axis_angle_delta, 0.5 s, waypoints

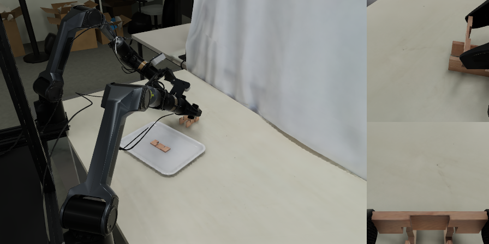R 467 139 55, 77 31 -56, 38 -93 1, 74. L 448 272 91, 52 -72 -46, -82 -57 -5, 88. Camera -21 -738 656, 39 74 -55, 89 -46 0

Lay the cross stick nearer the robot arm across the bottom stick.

right position: -0.1 -0.1 0.5; rotation: -0.72 -0.57 -0.40 0.1; gripper: 3.3
left position: 0.0 0.0 0.0; gripper: 8.9
